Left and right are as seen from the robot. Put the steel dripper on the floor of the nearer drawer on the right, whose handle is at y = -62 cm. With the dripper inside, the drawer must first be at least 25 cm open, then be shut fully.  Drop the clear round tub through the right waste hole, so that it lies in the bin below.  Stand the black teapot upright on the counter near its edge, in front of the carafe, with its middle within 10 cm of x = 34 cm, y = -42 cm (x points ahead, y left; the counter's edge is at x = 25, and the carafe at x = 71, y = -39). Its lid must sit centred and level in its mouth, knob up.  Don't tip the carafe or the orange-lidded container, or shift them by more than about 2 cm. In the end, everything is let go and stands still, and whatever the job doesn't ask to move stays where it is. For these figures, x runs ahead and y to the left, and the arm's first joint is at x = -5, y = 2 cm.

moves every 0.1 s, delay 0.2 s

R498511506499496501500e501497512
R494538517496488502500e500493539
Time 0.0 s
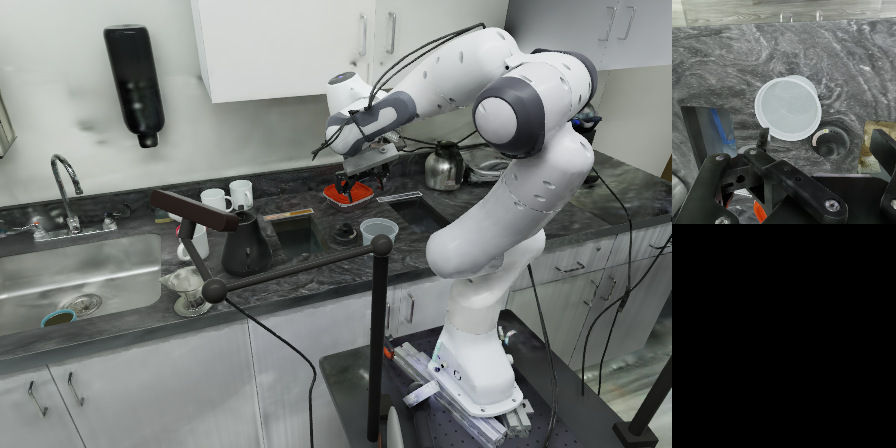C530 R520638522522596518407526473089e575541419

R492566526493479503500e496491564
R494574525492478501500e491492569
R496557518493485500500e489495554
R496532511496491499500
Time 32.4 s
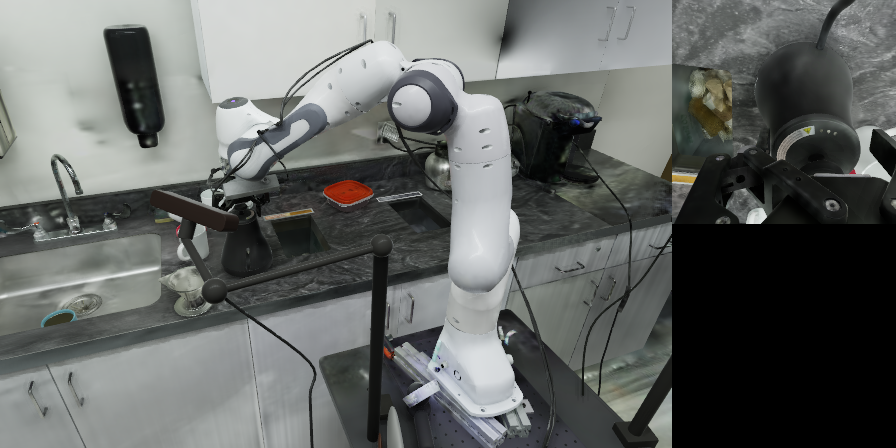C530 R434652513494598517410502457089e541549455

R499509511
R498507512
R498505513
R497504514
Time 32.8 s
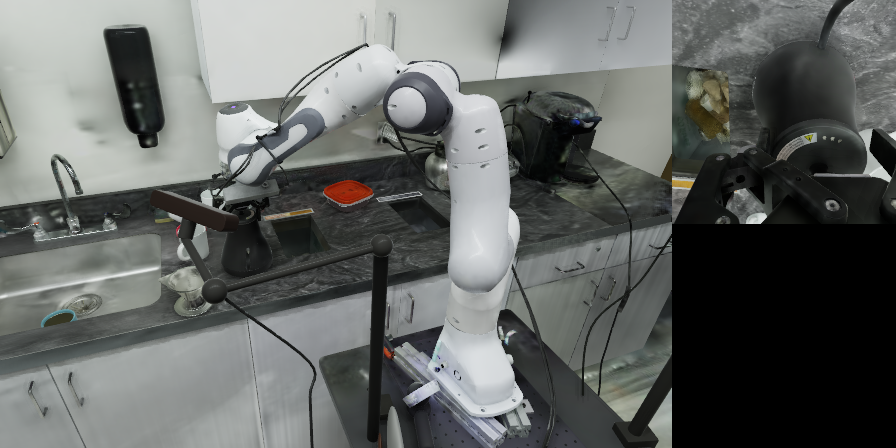C530 R433656514494598517410501457089e539550456

R496504514
R496503513
R497502511
R498501509
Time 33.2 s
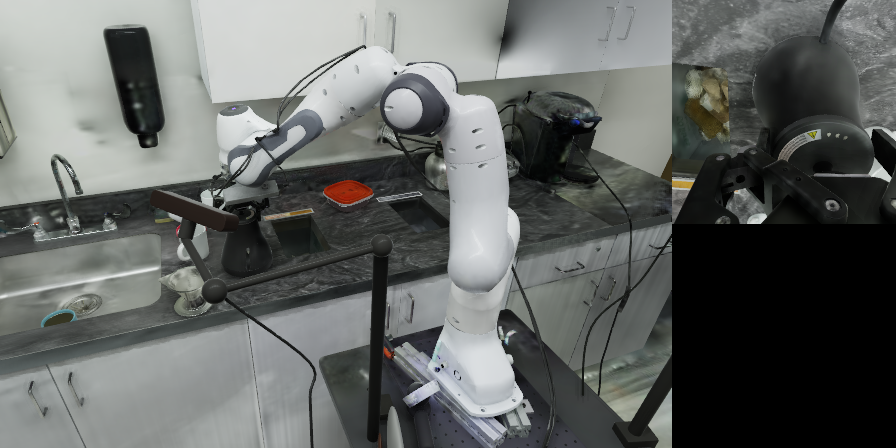C530 R433657516494598517409501458089e538550457

R498501508502498502500
R499500508502498502500
R499501507
R500501504
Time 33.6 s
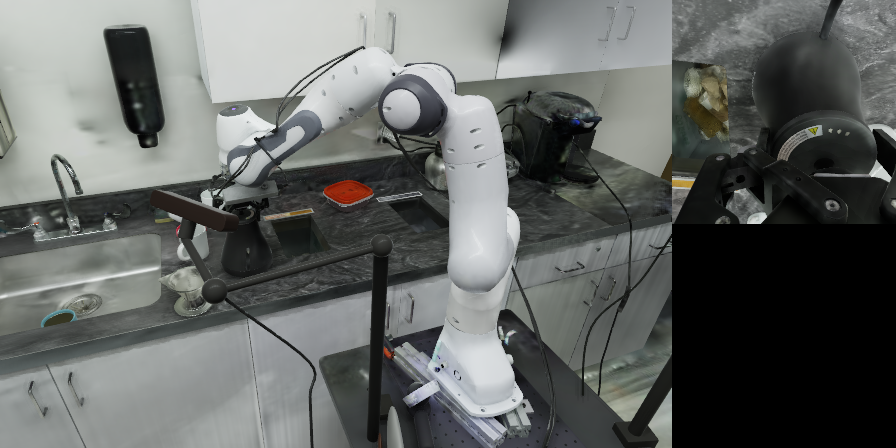C530 R432657517493598518409501458089e538551458

R502501501
R502501499
R502500498
R502500498
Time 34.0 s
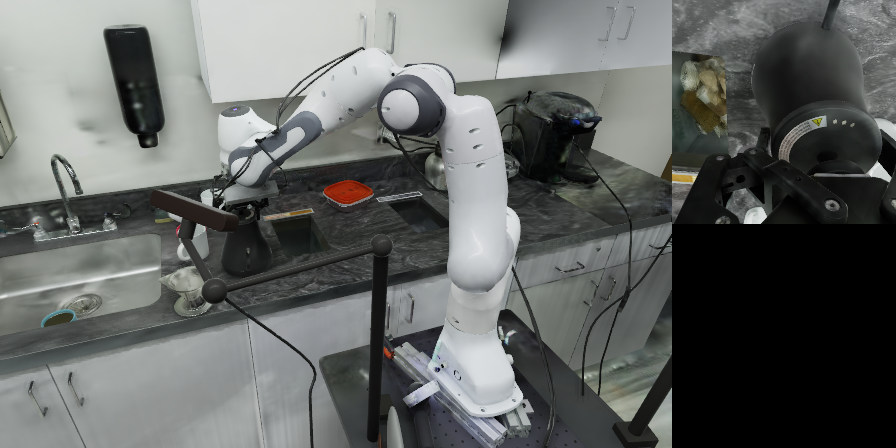C530 R432657519492598519410500457089e538551458

R502500498
R502499498
R502499498
R502498499
R502498499
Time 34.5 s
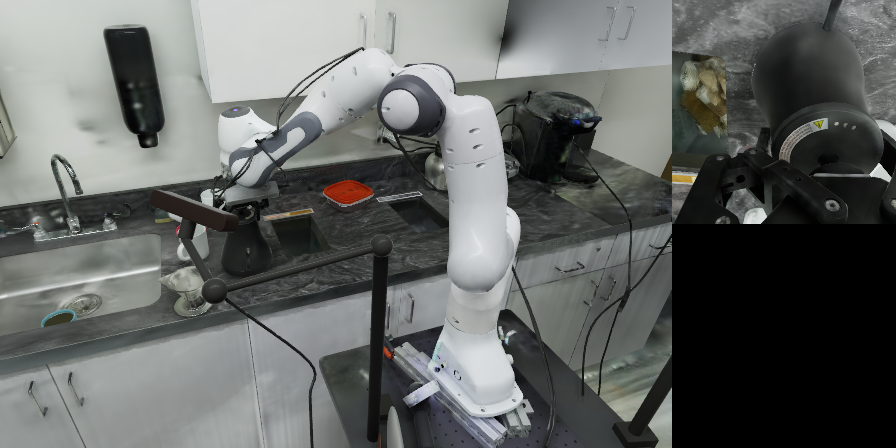C530 R432658519492598518410501456089e538551458

R502498499
R501498499500500500460
R501498499500500500460
R501499499500500500460
R501499500500500500460
R501499500500500500460
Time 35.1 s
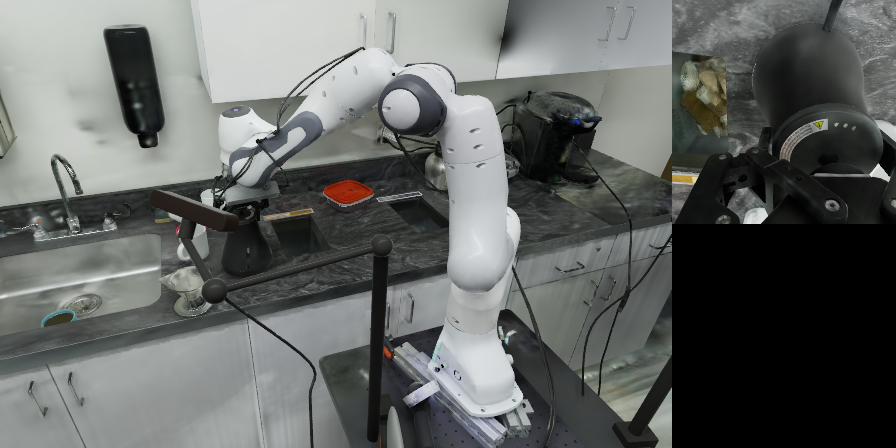C530 R432657518492598518410500456087e538551458

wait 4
R500496500
R500492500
R500485500
R499478500
R499475500
R499473500
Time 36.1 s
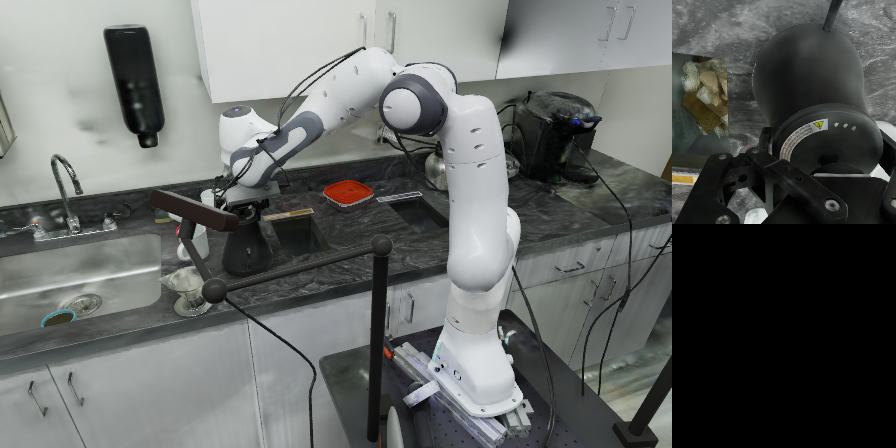C530 R433657518491598519410500456087e539550457

R498477500
R497482500
R497487501
R496489501
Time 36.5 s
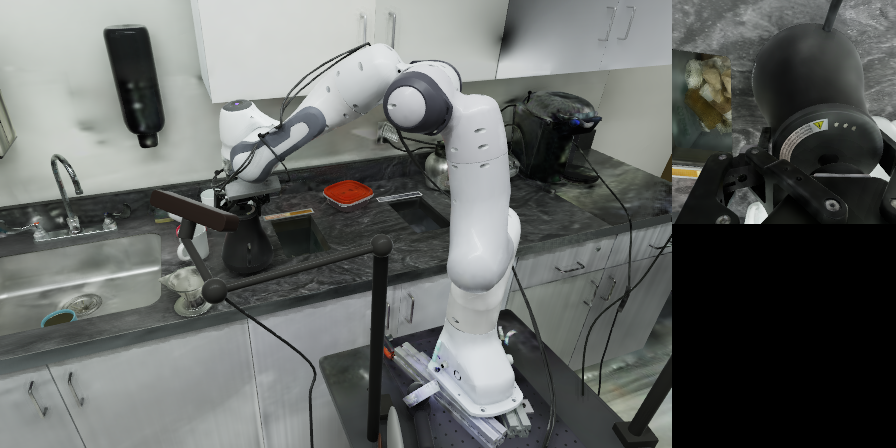C530 R433653518491598519410501456087e540549457

R496490501
R496490501
R496492501
R496495500
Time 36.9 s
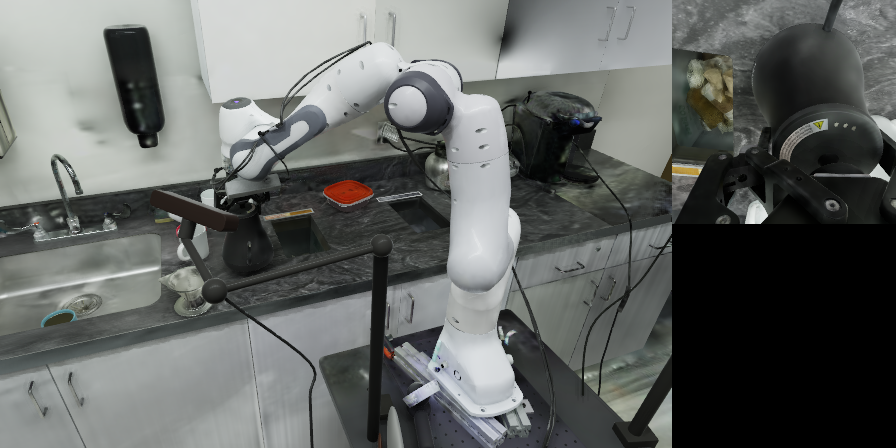C530 R433651518492598519410501456087e540549456

R498499499
R499501498
R499502498
R499502499
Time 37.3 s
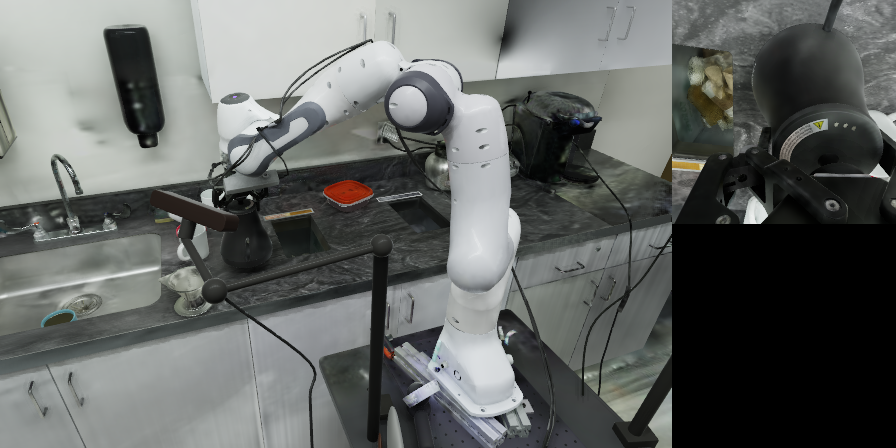C530 R432650519492598519410501456087e540549456

R499502500
R499502500
R499502500
R499502500
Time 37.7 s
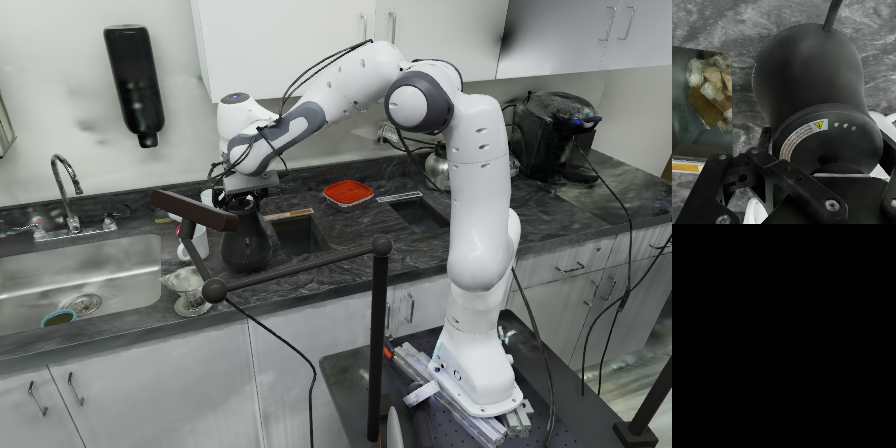C530 R432650518492598518410501456087e540549456

R499502500
hold
hold
hold
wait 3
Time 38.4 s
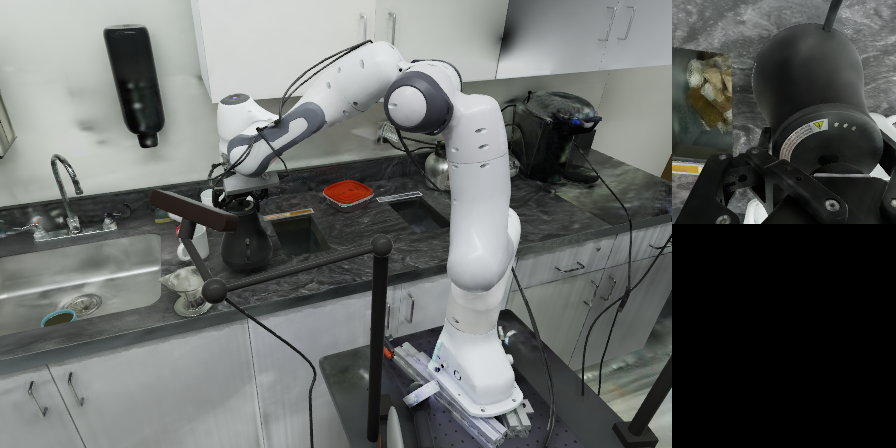C530 R433650519492598518410501457087e542549458

R508498509500502500490e503499501
R533496532500508500490e514494503
R572493562500516500490e530488504
R617490587500524500490e548482501
R603490568500520500490e544482497
R628489563501523500490e553479487
R644490549501526501490e557478475
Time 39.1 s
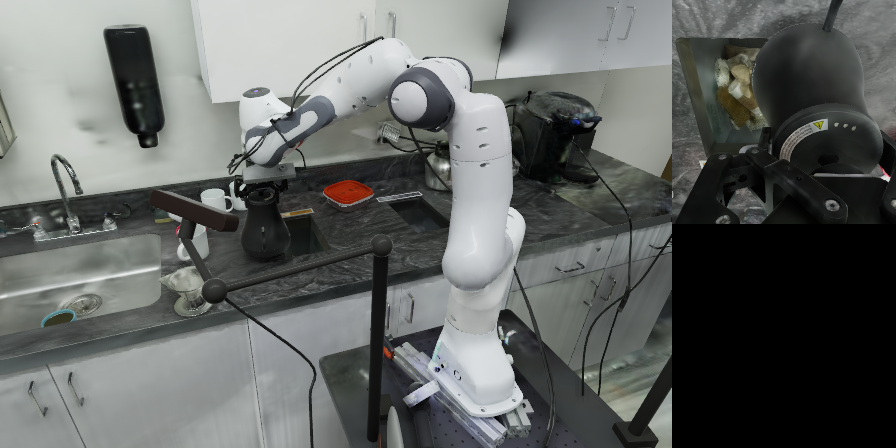C530 R459649544497598519403502476087e549546459

R610493527501520501490e545482475
R624494522501522502490e546483467
R623495511502523502490e541485462
R620497505502523502490e537488460
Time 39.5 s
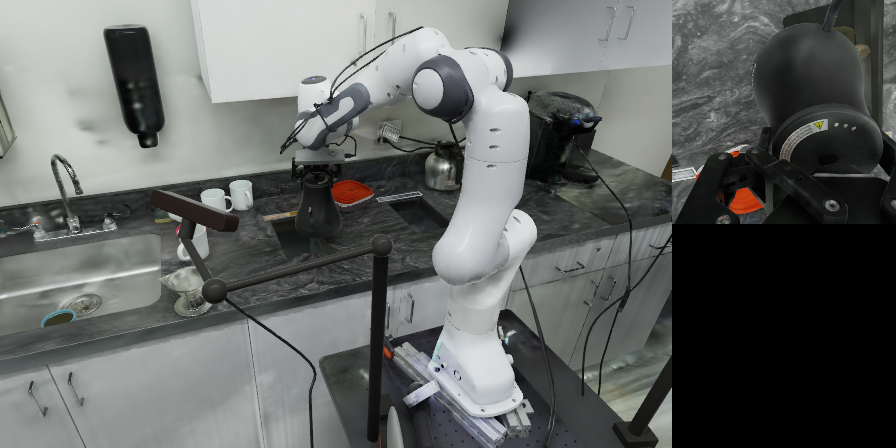C530 R496647559502598518400502500087e561542456

R596498498502518501490e529490463
R557498492503511502490e518494471
R522498489503504502490
R502498489503501502490
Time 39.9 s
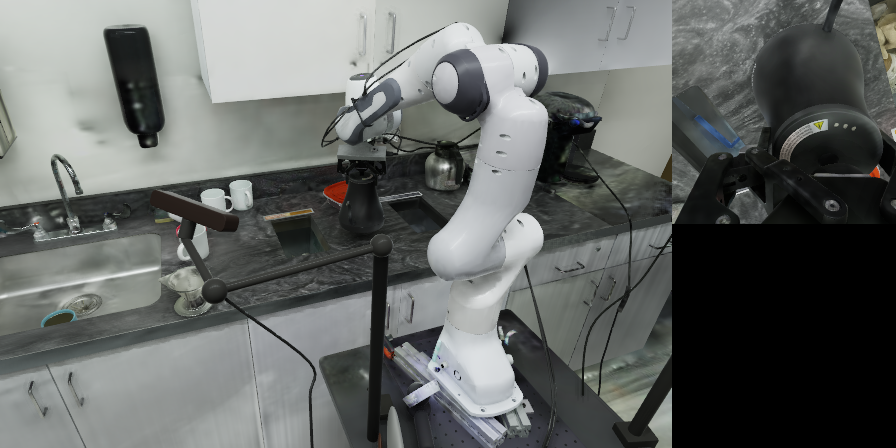C530 R524647562506598517402503518087e568540451

R497498491
R499498494
R502498496
R504498497
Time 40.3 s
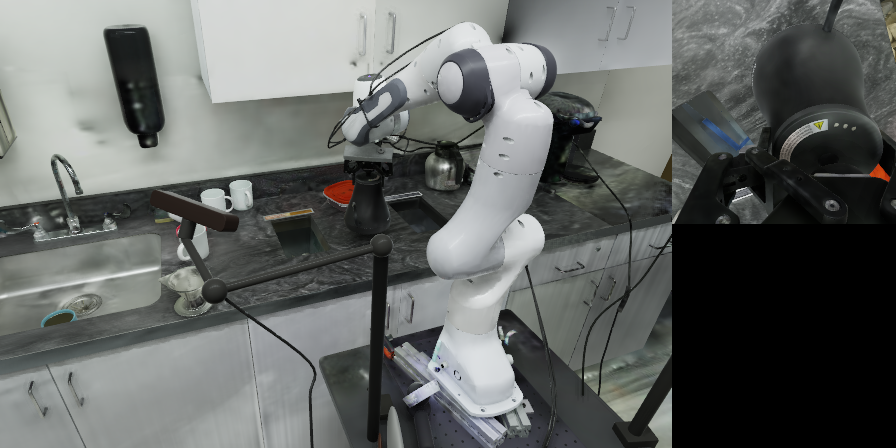C530 R523647560505598518402502518087e569540448

R504498497
R502499498
hold
hold
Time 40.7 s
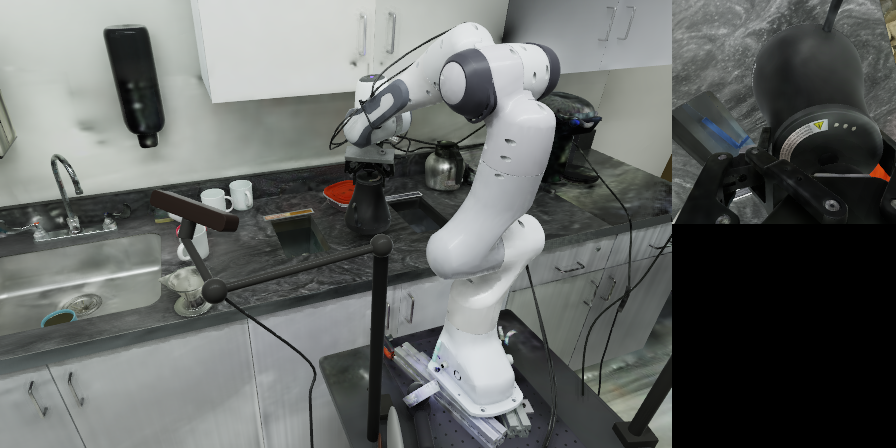C530 R525647559504598520402500519087e570539446

hold
R500500502
R500500502
R500500502
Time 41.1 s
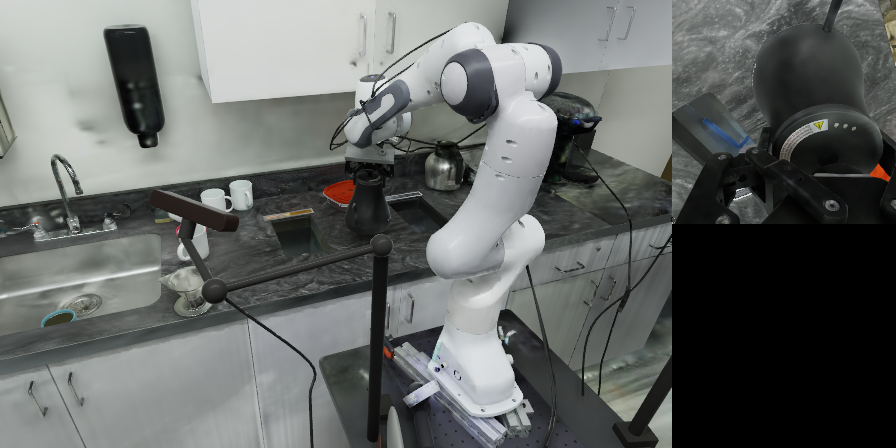C530 R525646559504598520402500520087e570539446

R500500502
R500500502
R500500502
R500500502
R506501506500501499490e499501504
R524501516500505499490e499501509
R551502531499511500490e500502515
R583503545499518500490e503503522
R614504553499523500490e506505530
R639506553499527499490e511506535
R603506537499519499490e508505528
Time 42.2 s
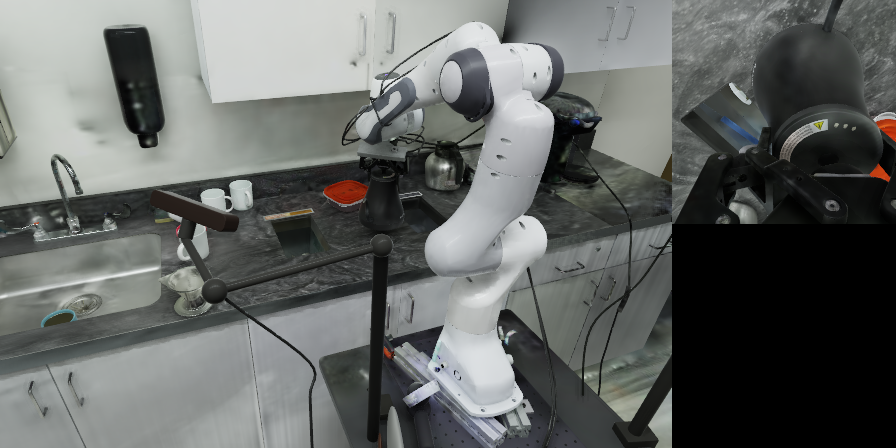C530 R550646571508598519408500539087e572540450

R612507530499519499490e512506529
R621508521499521499490e516507529
R642508512499525499490e523508529
R609507508499518499490e519507523
